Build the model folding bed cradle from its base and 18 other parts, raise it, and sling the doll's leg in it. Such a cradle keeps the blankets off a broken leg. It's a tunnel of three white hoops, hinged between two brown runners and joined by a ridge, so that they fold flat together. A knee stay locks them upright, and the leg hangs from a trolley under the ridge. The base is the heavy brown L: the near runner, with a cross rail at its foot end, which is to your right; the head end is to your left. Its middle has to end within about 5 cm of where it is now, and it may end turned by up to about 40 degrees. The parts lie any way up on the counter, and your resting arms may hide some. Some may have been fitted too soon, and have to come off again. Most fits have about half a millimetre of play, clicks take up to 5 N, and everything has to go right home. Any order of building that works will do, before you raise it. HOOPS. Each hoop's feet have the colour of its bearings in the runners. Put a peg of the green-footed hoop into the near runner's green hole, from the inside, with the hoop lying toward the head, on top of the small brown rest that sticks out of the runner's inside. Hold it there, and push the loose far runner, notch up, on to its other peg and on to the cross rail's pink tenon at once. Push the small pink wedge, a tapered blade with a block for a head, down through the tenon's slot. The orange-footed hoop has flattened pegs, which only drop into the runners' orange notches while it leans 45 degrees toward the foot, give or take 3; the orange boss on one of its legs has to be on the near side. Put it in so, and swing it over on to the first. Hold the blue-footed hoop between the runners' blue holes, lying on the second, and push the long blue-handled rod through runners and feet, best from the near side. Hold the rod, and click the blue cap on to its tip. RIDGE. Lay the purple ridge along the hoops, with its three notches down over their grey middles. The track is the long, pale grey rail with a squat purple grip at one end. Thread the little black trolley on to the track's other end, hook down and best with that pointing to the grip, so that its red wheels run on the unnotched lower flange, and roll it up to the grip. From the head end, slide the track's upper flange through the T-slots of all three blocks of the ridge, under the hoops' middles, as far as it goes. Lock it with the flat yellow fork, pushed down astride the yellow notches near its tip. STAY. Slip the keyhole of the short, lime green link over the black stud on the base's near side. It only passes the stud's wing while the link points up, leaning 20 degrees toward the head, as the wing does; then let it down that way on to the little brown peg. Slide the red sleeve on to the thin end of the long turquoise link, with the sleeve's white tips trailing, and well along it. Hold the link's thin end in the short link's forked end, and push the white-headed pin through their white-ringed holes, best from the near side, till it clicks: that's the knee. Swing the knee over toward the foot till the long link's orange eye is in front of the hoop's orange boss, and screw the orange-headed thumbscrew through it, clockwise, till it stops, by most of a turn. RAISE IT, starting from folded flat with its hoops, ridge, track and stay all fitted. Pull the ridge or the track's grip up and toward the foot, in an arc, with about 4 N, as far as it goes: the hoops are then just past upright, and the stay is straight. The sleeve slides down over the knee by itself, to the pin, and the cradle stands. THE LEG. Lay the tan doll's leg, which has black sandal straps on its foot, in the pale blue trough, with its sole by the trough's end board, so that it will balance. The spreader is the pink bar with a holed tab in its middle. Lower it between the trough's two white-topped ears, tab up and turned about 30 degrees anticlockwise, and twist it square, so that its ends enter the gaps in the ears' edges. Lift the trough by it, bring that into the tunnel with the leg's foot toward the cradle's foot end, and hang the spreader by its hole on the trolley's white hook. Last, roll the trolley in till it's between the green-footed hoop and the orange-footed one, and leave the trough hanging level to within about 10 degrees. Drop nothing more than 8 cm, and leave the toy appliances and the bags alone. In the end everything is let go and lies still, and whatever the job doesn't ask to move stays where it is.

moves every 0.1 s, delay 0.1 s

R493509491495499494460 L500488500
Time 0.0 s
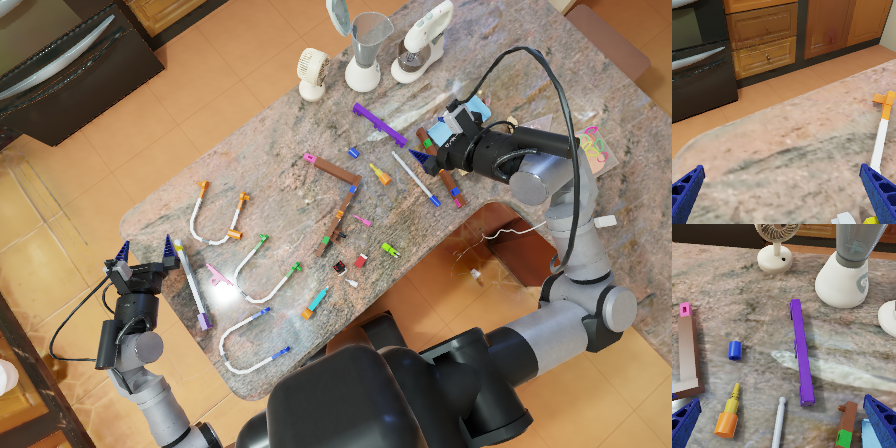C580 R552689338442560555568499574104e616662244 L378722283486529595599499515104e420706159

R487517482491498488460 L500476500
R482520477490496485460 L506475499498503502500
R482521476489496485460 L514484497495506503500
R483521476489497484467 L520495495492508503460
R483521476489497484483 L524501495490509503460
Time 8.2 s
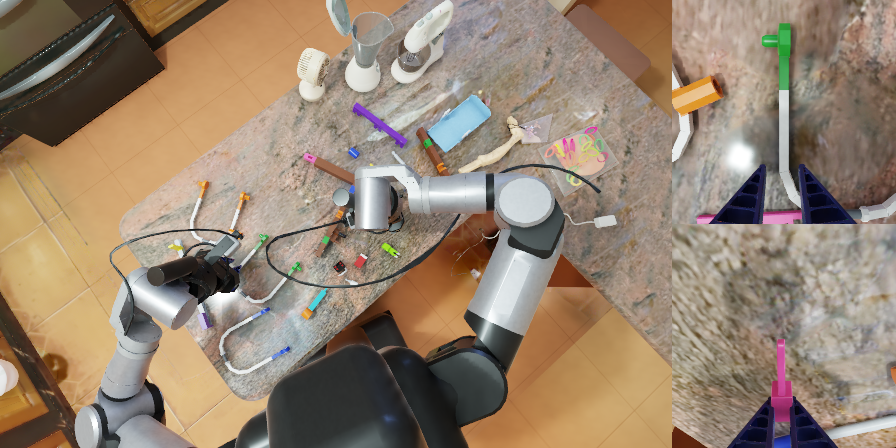C580 R543732302527596510467500594011e577638281 L437727266525592529576500436024e397679190

R514500504499482500490
R515500504500481500490
R514500503500482499490
R513500503500484499490
R511500503500485500490
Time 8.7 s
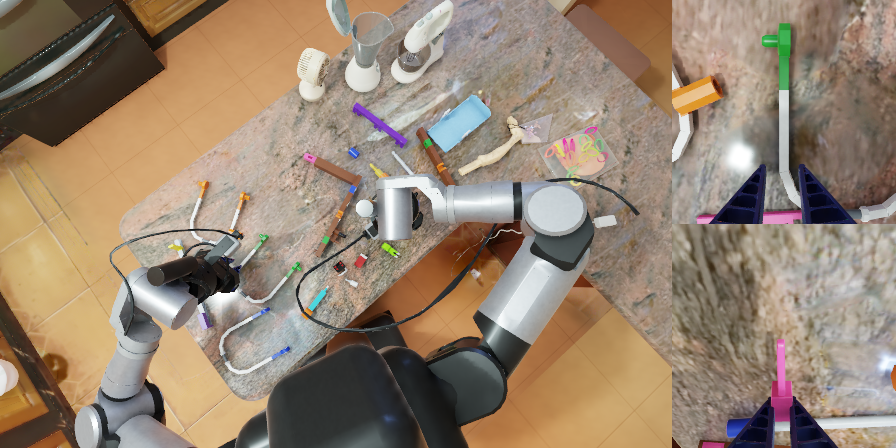C580 R550732305523596519436500577011e587635276 L437727266525592529576500436024e397679190

R511500503499486500490
R508506501499490500490
R505511501500495500490e507507497
R502510499
R500507499
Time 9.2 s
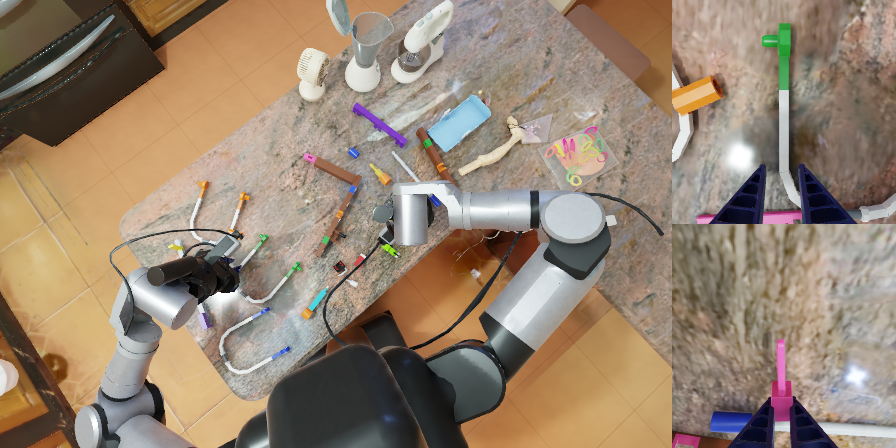C580 R554735306520596521425501566011e592635274 L437727266525592529576500436024e397679190

R499506501
R499507500
R500507500
R500507500
R500507500
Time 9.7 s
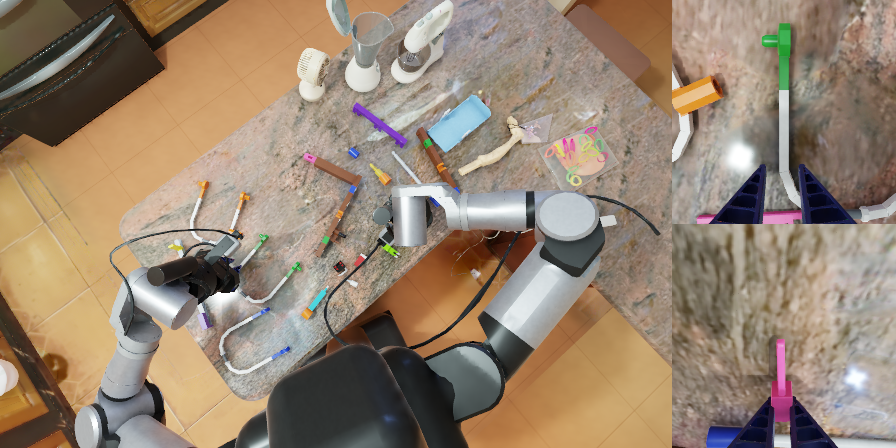C580 R554738306519596521425501566011e592637274 L437727266525592529576500436024e397679190

R500505500
R500502500
hold
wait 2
R499500500500500500514
R499500500500500500514
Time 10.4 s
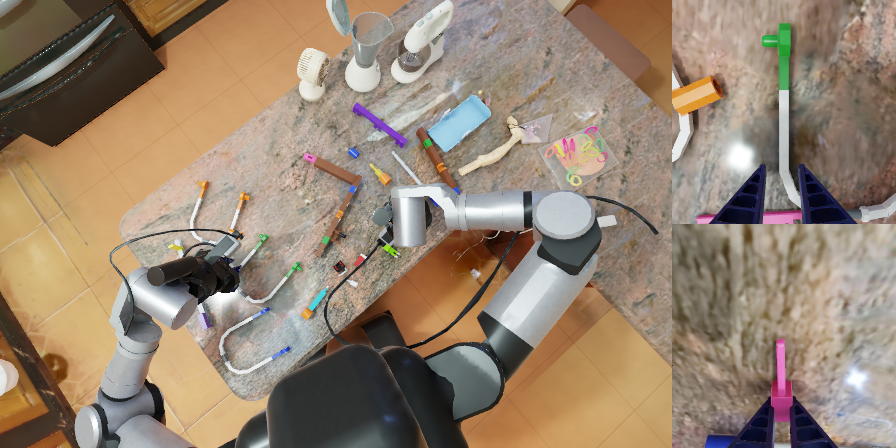C580 R554740306520596521425501566012e592638274 L437727266525592529576500436024e397679190

R500500500500500500512
hold
hold
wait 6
R497488498
R495476495
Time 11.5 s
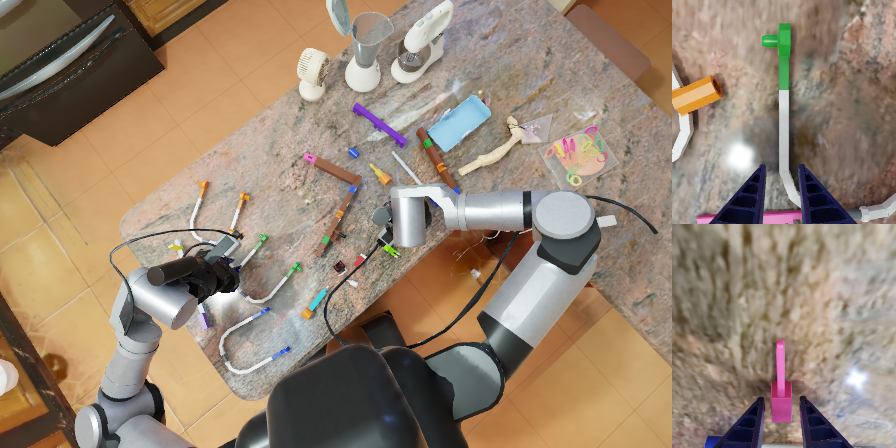C580 R554739306520596521425501566024e591638275 L437727266525592529576500436024e397679190

R487474496501498501500
R482478496501497500500
R473485498501496500500
R464491500501495500500
R469495501501496500500
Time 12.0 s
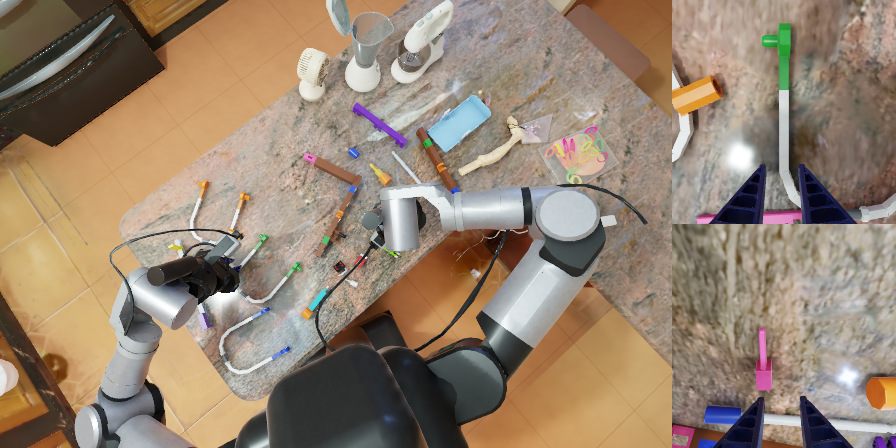C580 R545729304519596522423501563024e588635276 L437727266525592529576500436024e397679190

R469495501501495500500
R466495501501495499500
R462494501501495500500
R475496501501497500500
R476496501501497500500e481507506
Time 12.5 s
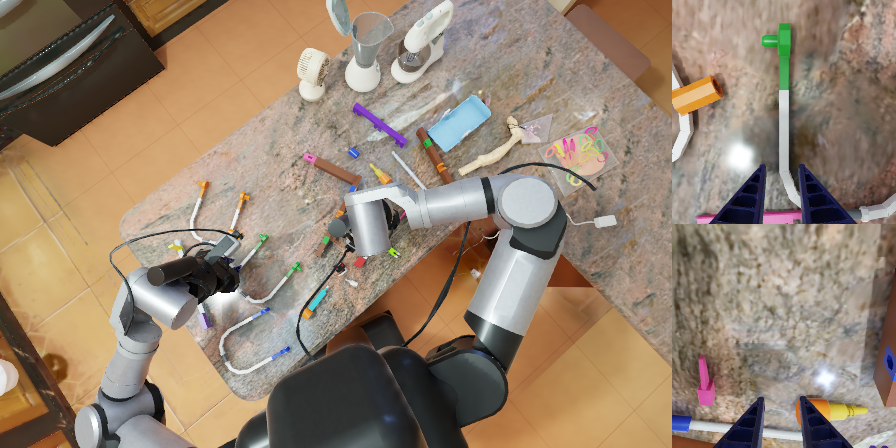C580 R529727304518595525418500557024e574637282 L437727266525592529576500436024e397679190

R470495501501496499500
R466496500501495500500
R474496500501496500500
R480496501501497500500
R482497501501497500500
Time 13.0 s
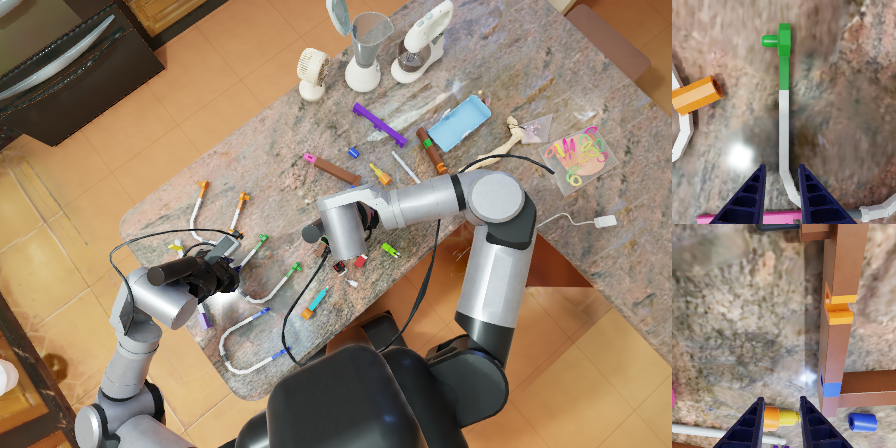C580 R516726305517594528414500551024e564639285 L437727266525592529576500436024e397679190

R484497500
R487497500500498499500
R490498500
R491498500
R492498500500499500500e493493499
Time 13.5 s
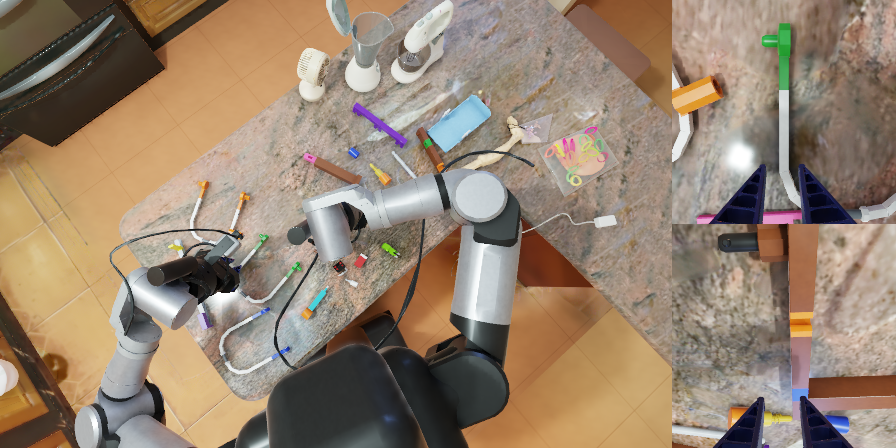C580 R510725305517594529413500549024e557639285 L437727266525592529576500436024e397679190

R492498500e493492499
R493499500501498500500
R493499499
R496500499
hold
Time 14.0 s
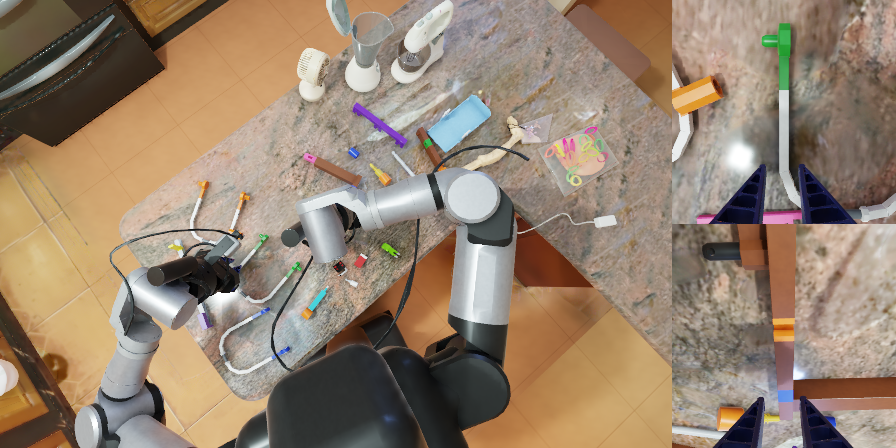C580 R507724305516594530412500547024e555638285 L437727266525592529576500436024e397679190

hold
hold
R500510502
R501517504
R503520502
R502516502
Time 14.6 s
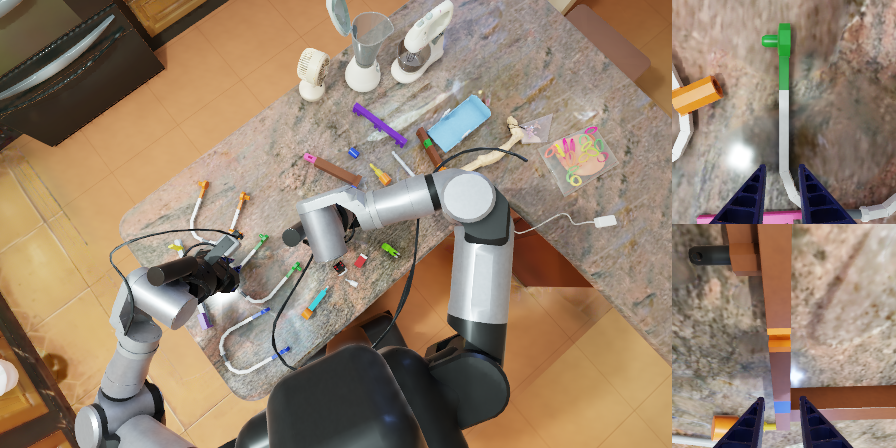C580 R507728306516594531412500547024e554640285 L437727266525592529576500436024e397679190

R502513501
R502510502
R501509501
R501508501
R501507501
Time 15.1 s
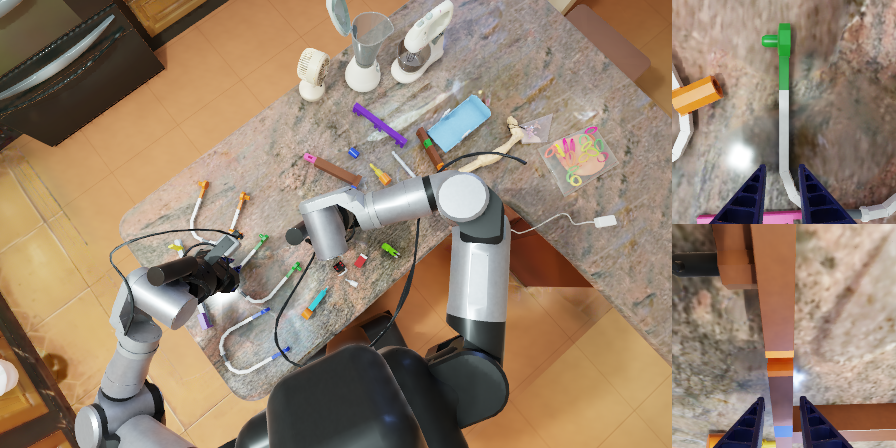C580 R507733307516594531412500547024e554643286 L437727266525592529576500436024e397679190

R501507501
R501507501
R500505500
R500503499
hold
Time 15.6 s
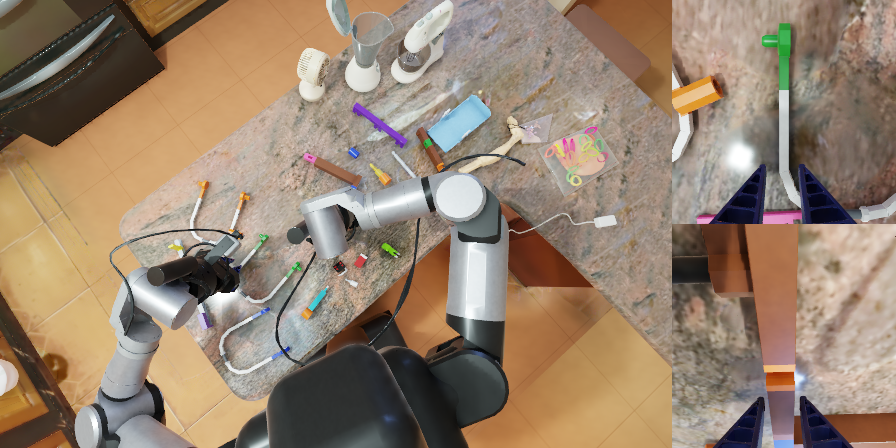C580 R508736308516594531412500547024e554644286 L437727266525592529576500436024e397679190

R500501499500500500475
R500501499500500500475
R500501499499500500487
R500501499499500500487
R500501499500500500486
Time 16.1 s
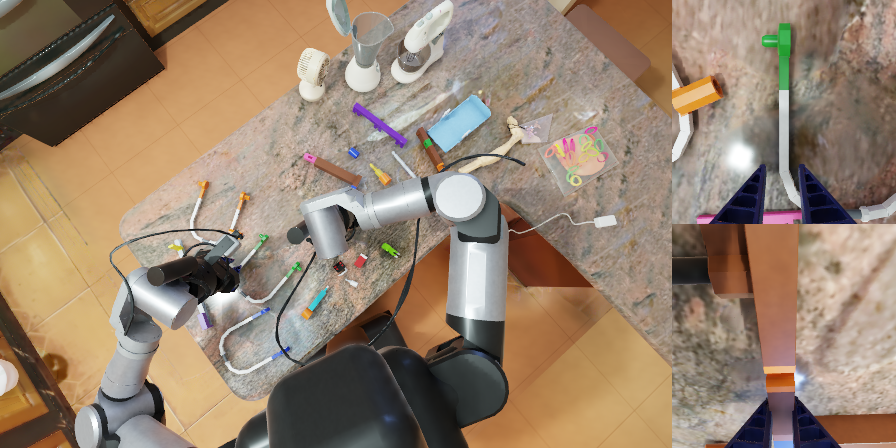C580 R508736308516594530412500547014e554644286 L437727266525592529576500436024e397679190

hold
hold
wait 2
R500499498
R501497497499501500490
R505497491499506500490
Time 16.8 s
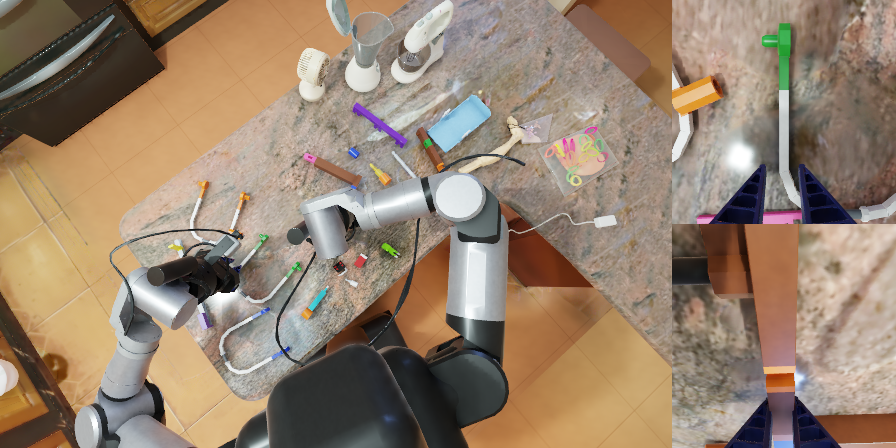C580 R508736308516594531412500547014e554644286 L437727266525592529576500436024e397679190

R508498486500510500490
R509498486501509500490
R508498487500508500490
R506498490500506500490
R505498493500505499490
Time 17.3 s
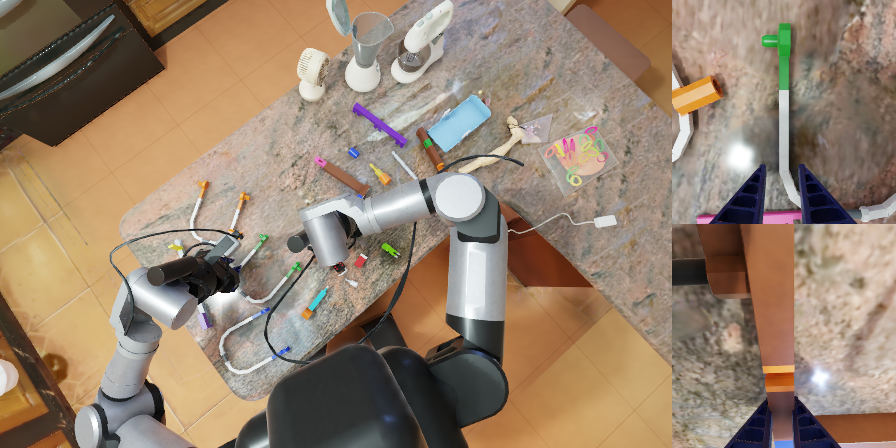C580 R511736302520594528419499559014e554645286 L437727266525592529576500436024e397679190

R505498493500504499490
R504498493500504500490
R504498494500504500490
R504498494500504500490
R504500495500503500490
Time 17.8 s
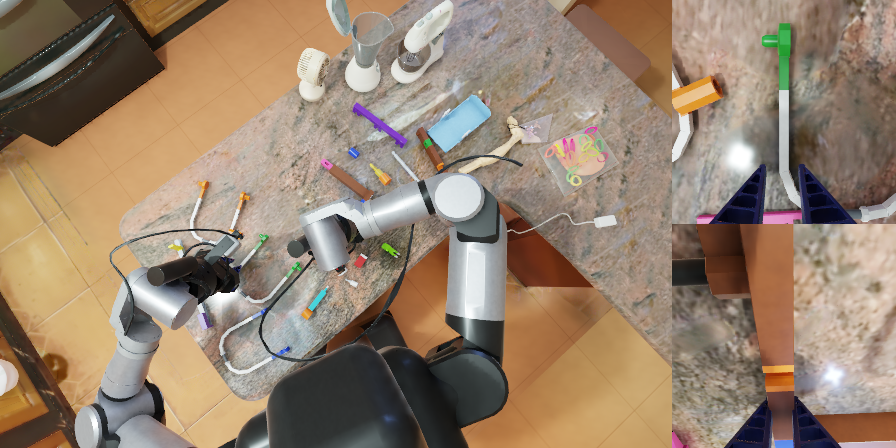C580 R513736298522594527424499565014e554645286 L437727266525592529576500436024e397679190

R503501497500502500490
R502501498e498496500
R502501498e498496500
R503501498
R503501498
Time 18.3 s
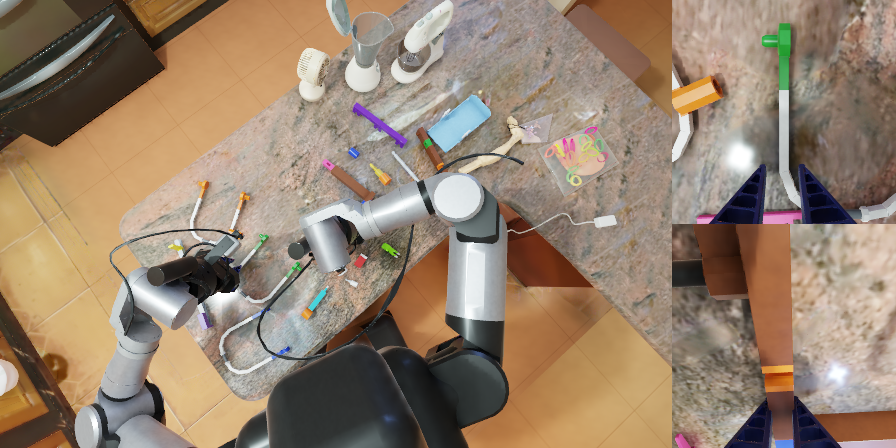C580 R513736298522594527425498566014e553644286 L437727266525592529576500436024e397679190

R502501498
R502501498
R502501498
R502501498
R502501498499501499514
R503501498499501499514
R502501498499501499512
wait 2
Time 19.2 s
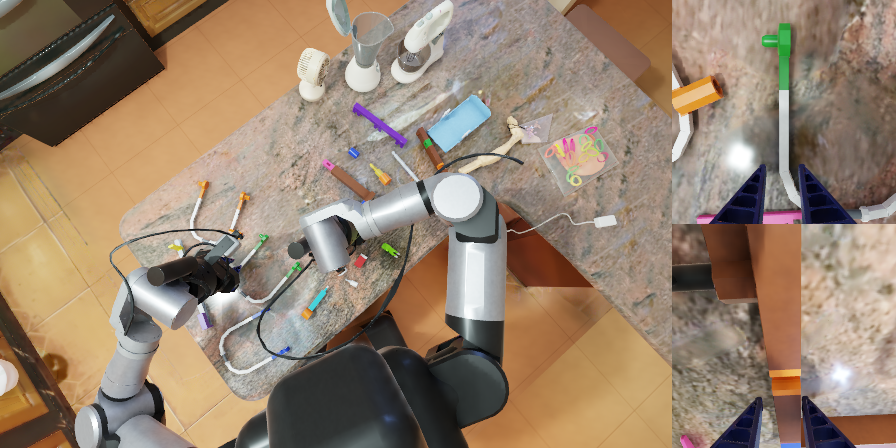C580 R514736297523594526426500567027e553644286 L437727266525592529576500436024e398679190

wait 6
L502510502
L504518504500501500500
L505521502
L504516501
L503513501
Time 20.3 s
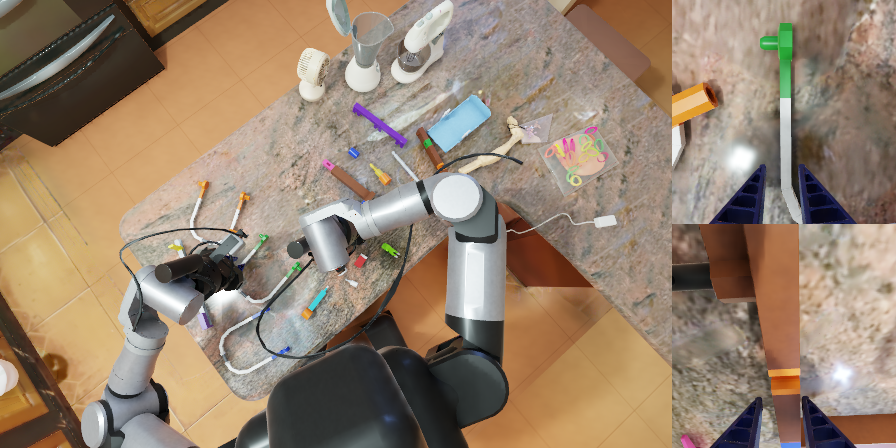C580 R514736297523594526426500567027e553644286 L438733267525592529576500435024e399681190

L503511501
L503510501
L503509501
L502509501
L502509501
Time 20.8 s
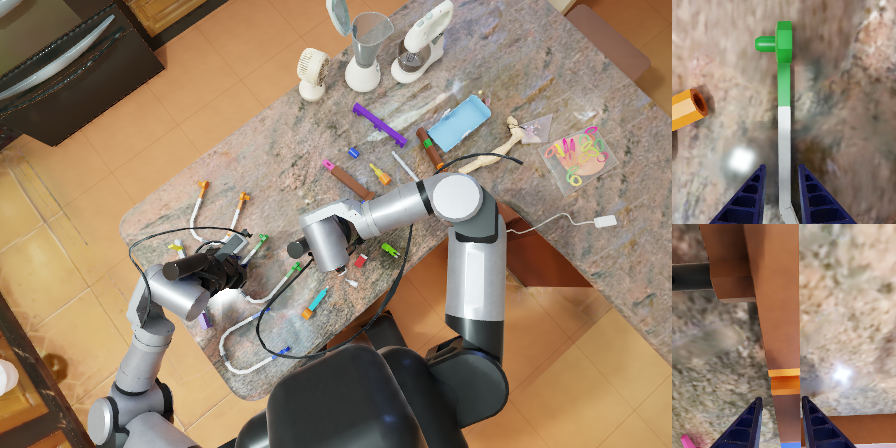C580 R514736297523594526426500567027e553644286 L439738268525592529576500435024e400684190

L502508500
L502504500
L501502499
L501501499500500500477
L501501499500500500477
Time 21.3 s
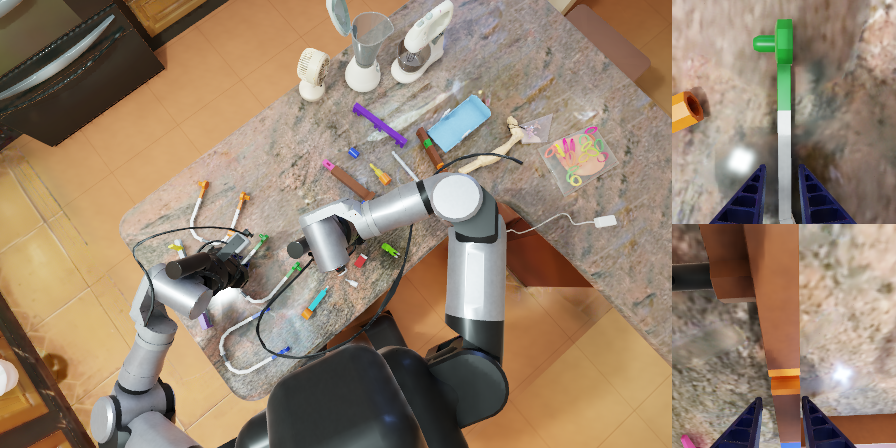C580 R514736297523594526426500567027e553644286 L439739268525592529576500435017e401684190

L501501500500501500490
L501501500500501500493
L500501500500500500493
L500501500500500500493
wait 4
R497487497
R494473493
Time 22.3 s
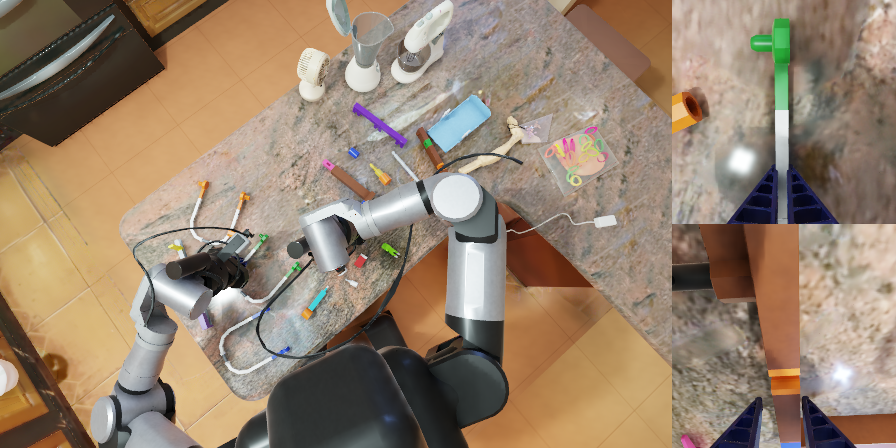C580 R514736297523594525426500567027e553644286 L439739268525592529576500434008e401684190

R495474495501504502500
R500482498502509503500
R506491501502514503500
R508496503502517504500
R511499504502520504500e508493499
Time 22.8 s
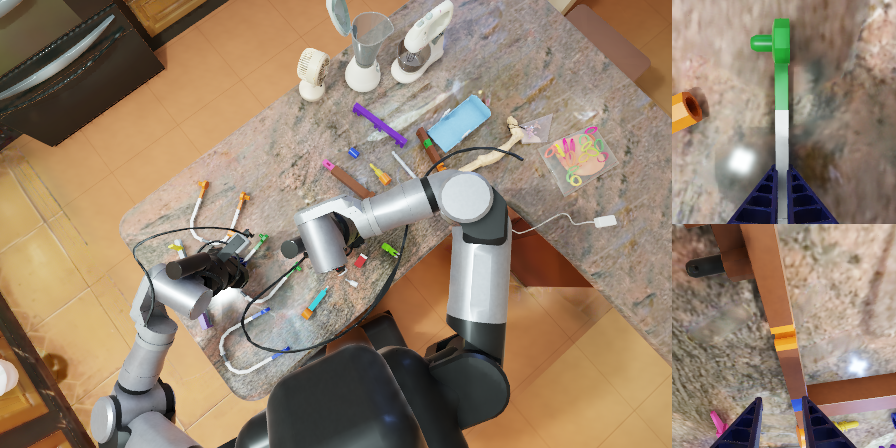C580 R514726295523594523440495580027e554639285 L439739268525592529576500434008e401684190

R511501504502520504500e508492499
R511500506503519505500
R511500504503519505500
R511500503502519504500
R510500502501519504500
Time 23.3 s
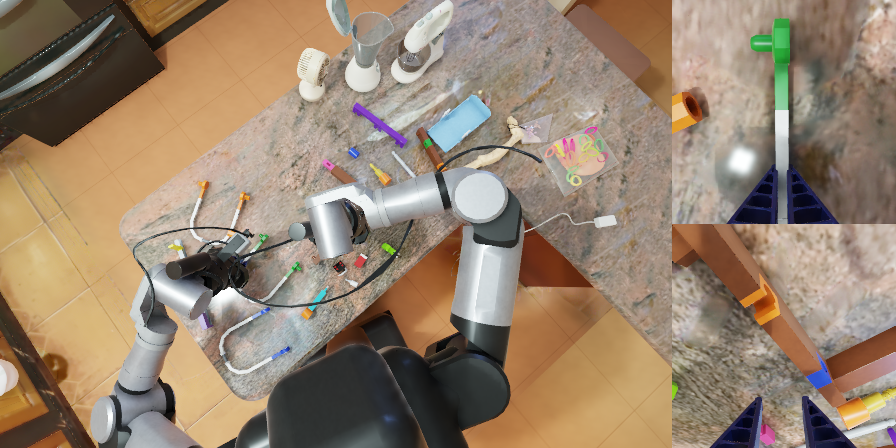C580 R519726297524595520469488594027e558637285 L439739268525592529576500434008e401684191

R511500504502520504500 L501489500
R511501504502520504500 L501476500
R510501503502520503500 L503467506499500502493
R511501503503520502500 L506466511498500503493
R510500503503517501500 L515472518496501505493
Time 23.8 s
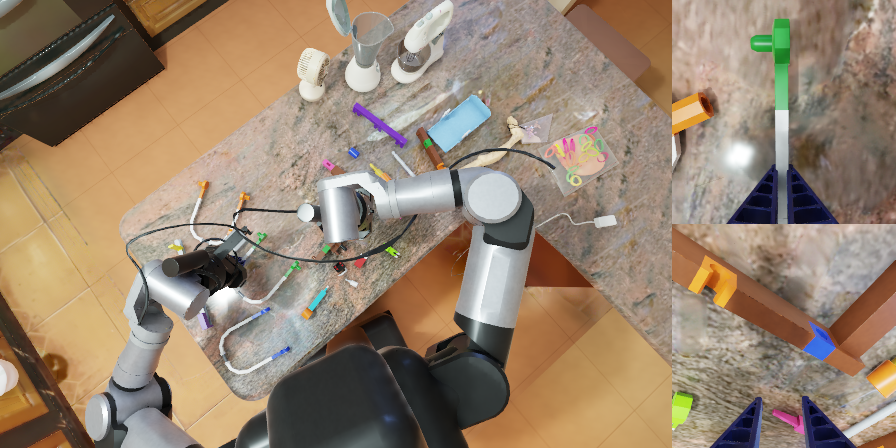C580 R524726298524596515505483599027e563637285 L440731269523593527576500435008e401680195

R509500503502515500500 L518479523493501507493e515470549
R508500503501514500500 L519483523493501506493e517466547
R509500503501515501500 L517489525492501508493
R510500503502516501500 L521496526490501508493
R507501502502512501500 L518498521493500506493
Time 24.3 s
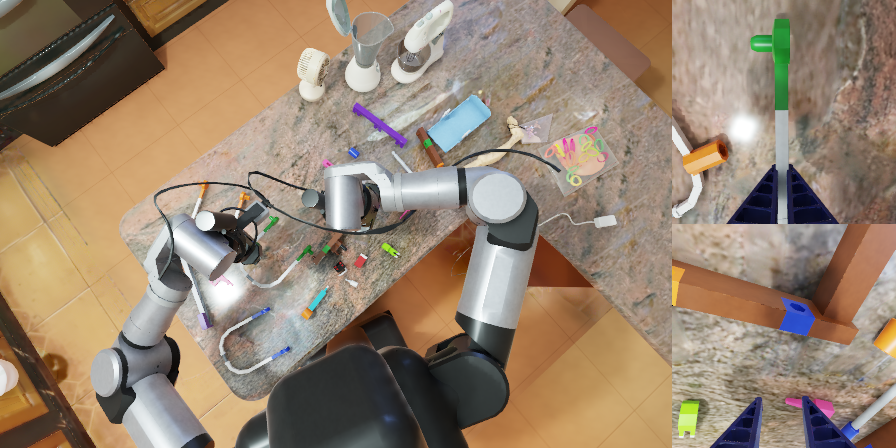C580 R529726300526596511534480592027e565637284 L451723281512599512575499433008e411668218

R508501502502514501500 L509507513496499504493e517482519
R510500503502518501500 L505517509497500503493e511487512
R511500504503520501500 L501520505498500503493
R511500504503520501500 L500520501
R512500503502520501500 L500512500
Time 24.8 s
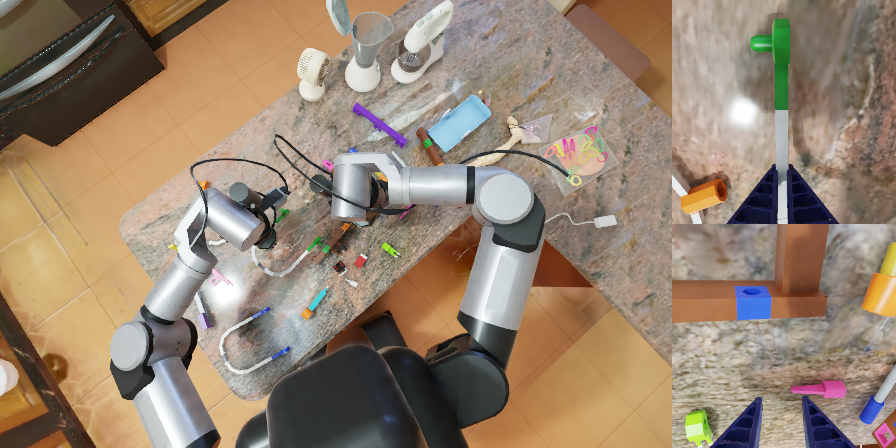C580 R532726301528596507558477578027e568637284 L454729285507599508575500434008e419663226

R512500504502520501500 L500505500
R511501504503520501500 Le497491501
R510501503503520502500 Le496490500
R511500503503520502500 L497498501
R511500504503520501500
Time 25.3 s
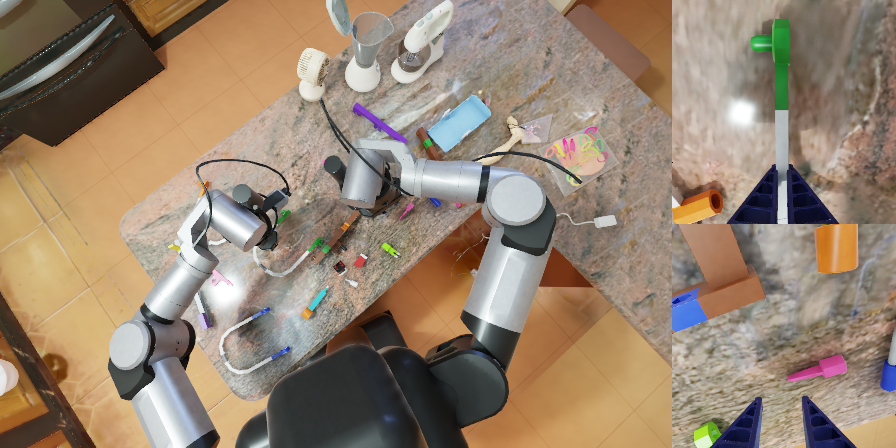C580 R538726302527596502582476552027e572637283 L454731285507599508575500434008e419662226

R511501504502520501500
R511501504502520501500
R511500504503520501500
R510500503503520502500 Le497492500
R511500503503520502500 Le497491500
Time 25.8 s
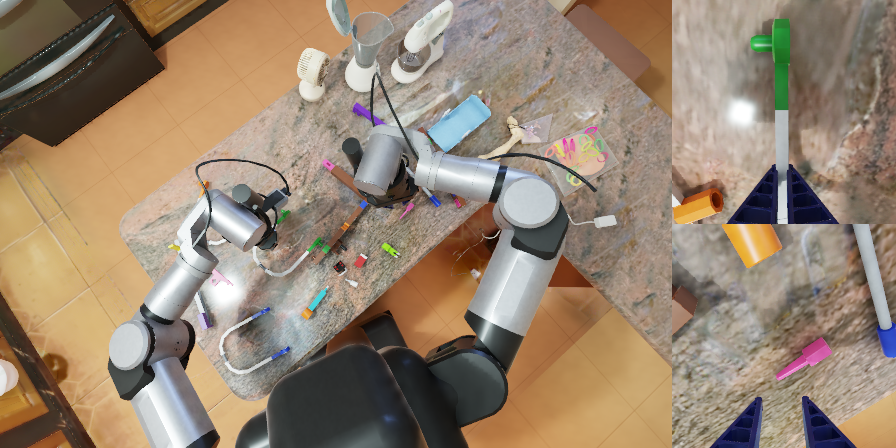C580 R543726304525597497596476515027e577637281 L455731285508599507575499434008e419662226

R511501504503520501500
R511501504502520500500
R511500504502520500500
R512500504503520499500
R512501503503520497500
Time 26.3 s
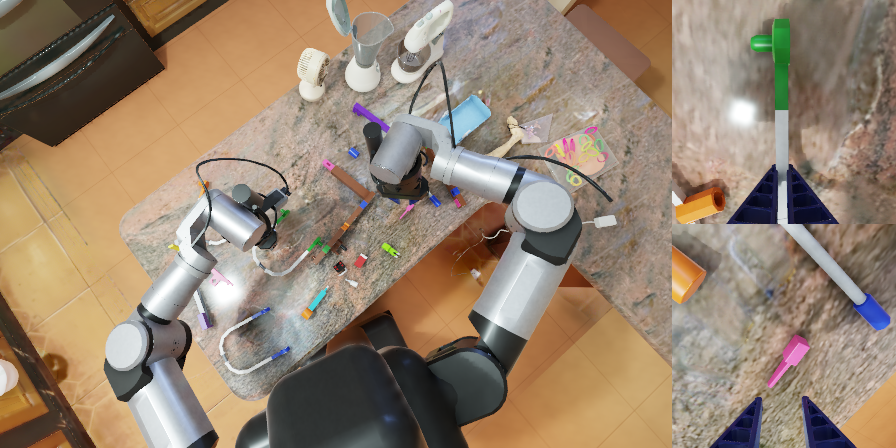C580 R548726305523597493596476482027e581636280 L454731285507599508575500434008e419660226

R512501502502520497500
R513501503502520496500
R514501503502520496500
R513501502502520496500
R513500503502520496500
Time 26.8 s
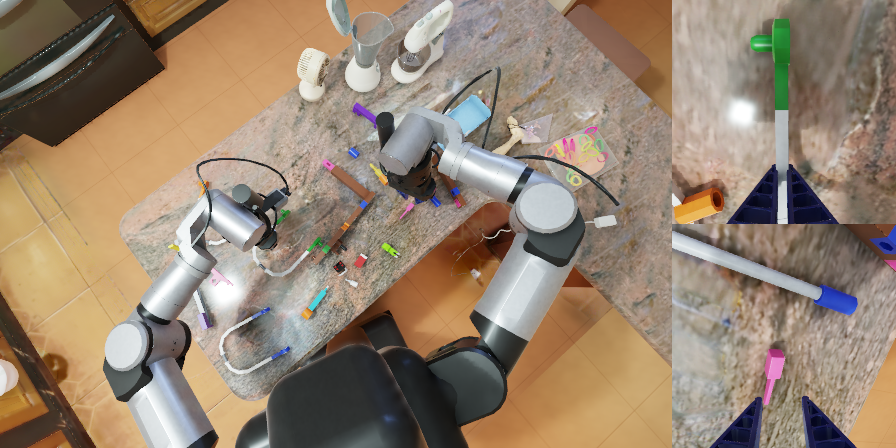C580 R553726307525596489581473449027e582636279 L454731285507599508575500434008e419660226

R513500503502520496500 Le498494500
R513500503502520496500 Le498494500
R513501503502520496500
R513501503502520497500
R513501502502520497500
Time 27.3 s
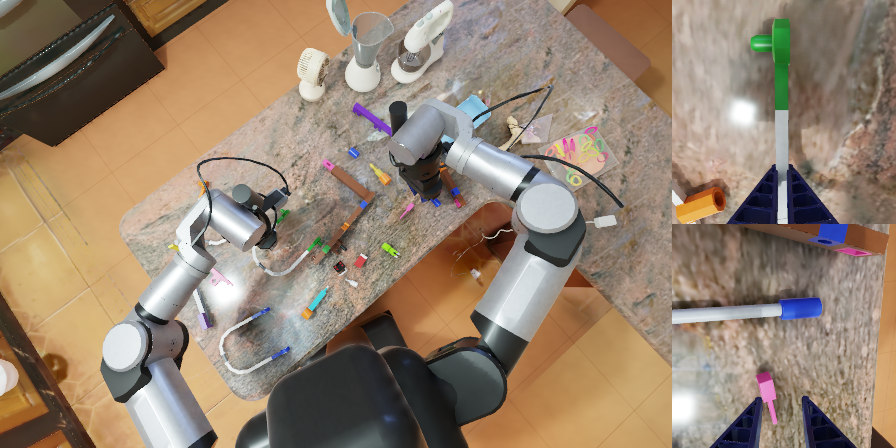C580 R558725309526595483556471423027e583636279 L454731285507599508575500434008e418659227

R513500503503520496500
R513500503502519496500
R513500502502519496500
R513501502502520496500
R513501502502520496500
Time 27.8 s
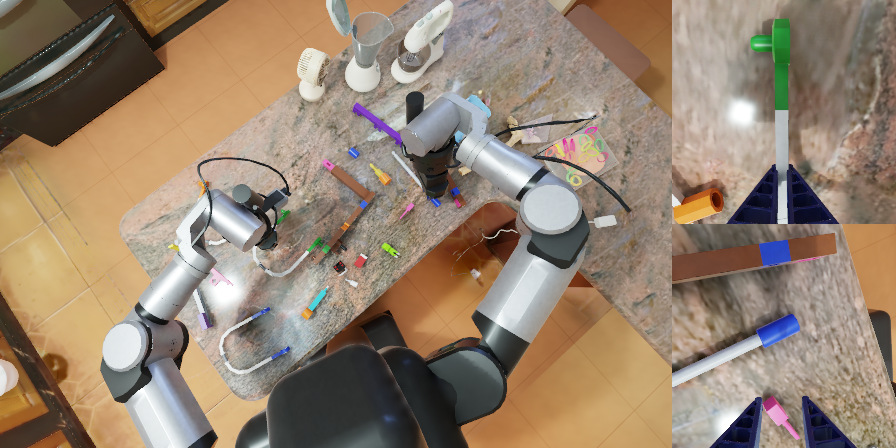C580 R563725310525594479524472407027e585636278 L454731285507599508575500434008e418659227

R514501503502520496500
R513500503502520496500
R513500503502520496500
R513500502502520496500
R513501502502520496500
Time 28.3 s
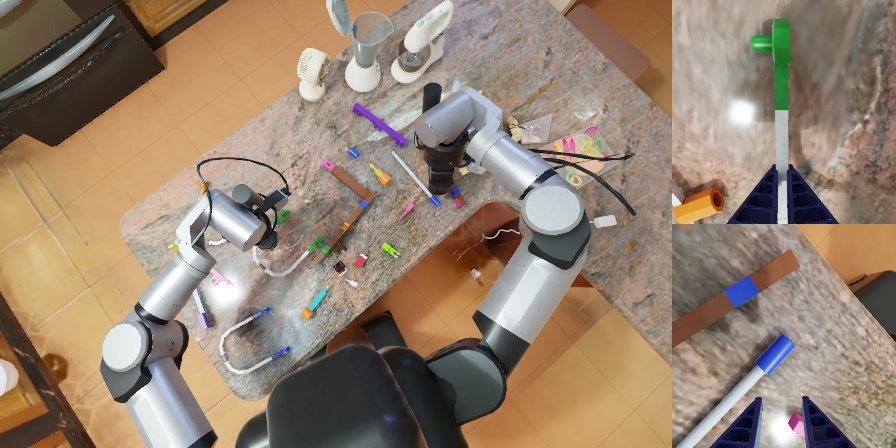C580 R568725312522594474488476404027e586637277 L454731285507599508575500434008e418659227

R513501502502520496500
R513500503502519496500
R513500503502519495500
R513500502502520494500
R513501502501519493500
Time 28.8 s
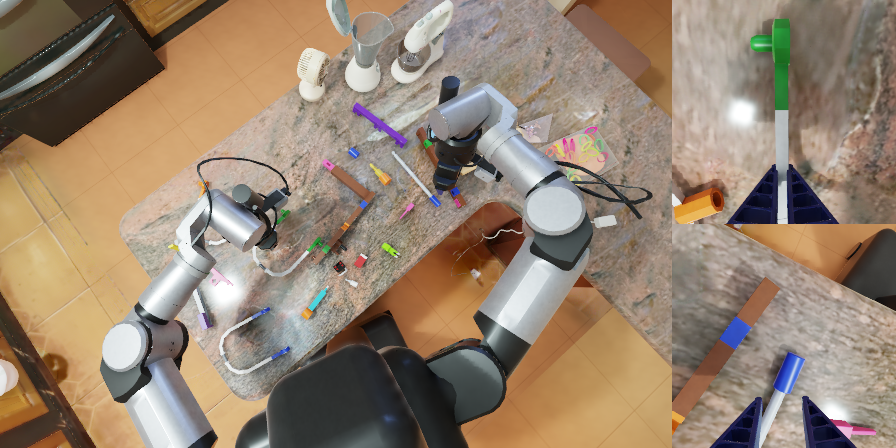C580 R573725313519593470454482413027e587637277 L454731285507599508575500434008e418659227

R514501502501519493500
R512501502501519493500
R512500502501519493500
R511501502501517494500
R510501502501514495500
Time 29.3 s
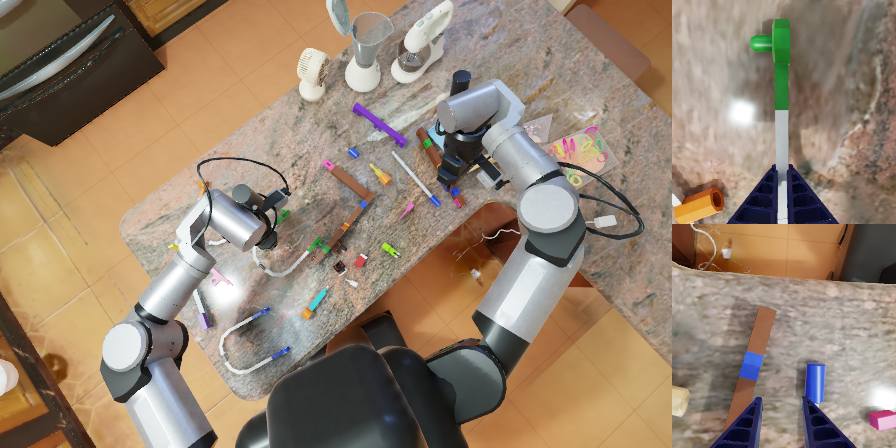C580 R579725315519592465424492436027e585638278 L454731285507599508575500434008e418659227

R509501501501512495500
R508501501500512495500
R508500501500512496500
R508500501501512496500
R506501501501508497500
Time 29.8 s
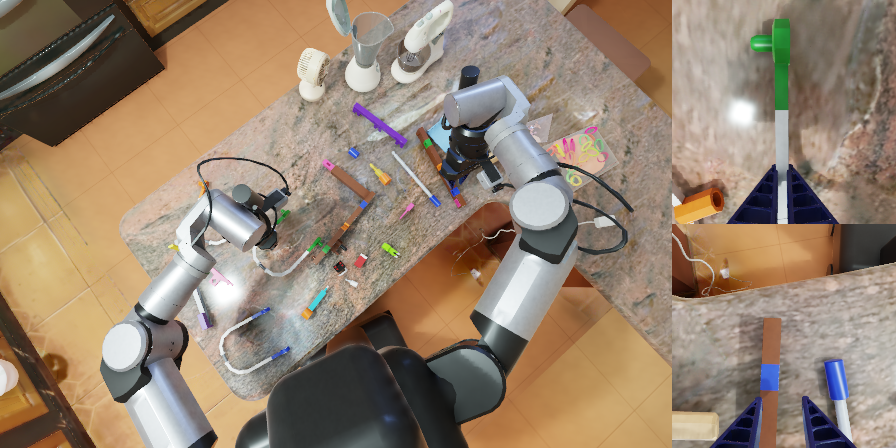C580 R582725316518591463412498452027e584639279 L454731285507599508575500434008e418659227

R504501500500503498500
R502501499
R502501499
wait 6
L502502499
L503503498501500499493
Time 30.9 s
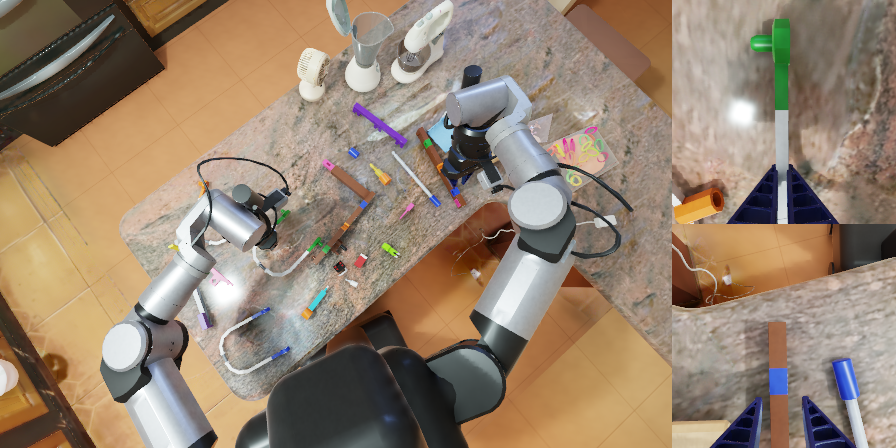C580 R584725316519591462410500456027e584640279 L454731285507599508575500434008e418659226

L503502498
L500502498
hold
hold
hold
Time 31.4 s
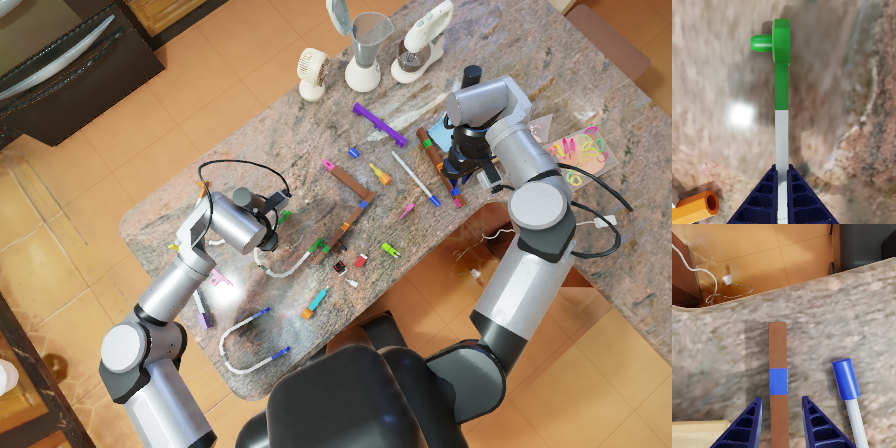C580 R584725316519591462410500456027e584640279 L455732285508599508575500434008e418659226

hold
hold
L501500500
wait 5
L501500500
hold
hold
hold
hold
L502500499
L503500499
L503500498
L502500498
L502500497
L503500496
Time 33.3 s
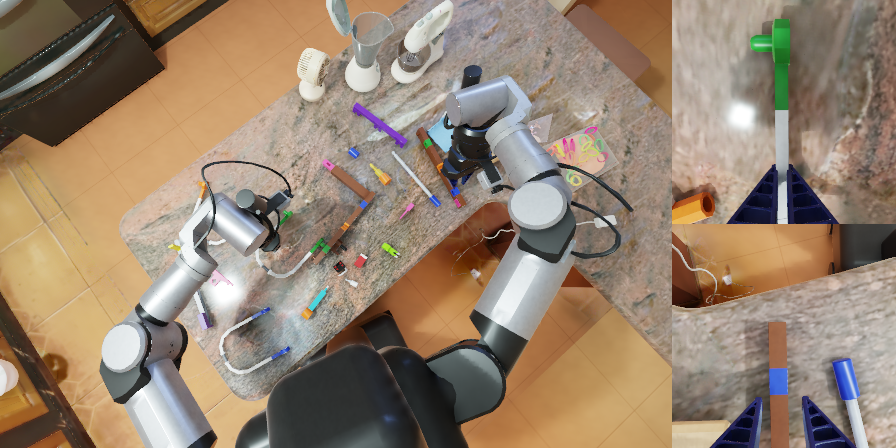C580 R584725316519591462410500456027e584640279 L456731284508599509575500434008e418659226

L504501496
L505501495
L500500500500500500493
L500500500
hold
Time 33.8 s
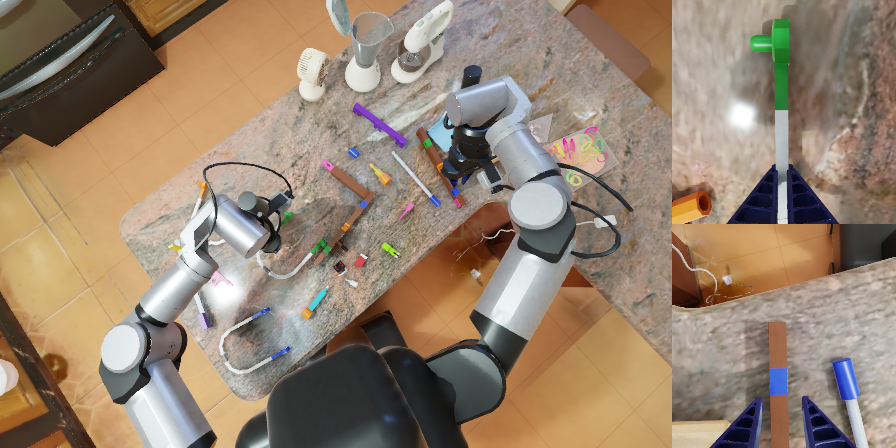C580 R584725316519591462410500456027e584640279 L456731284507599509575501434008e417659226

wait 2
L501500499
L501501498
L502501497
L503501496
L503502496
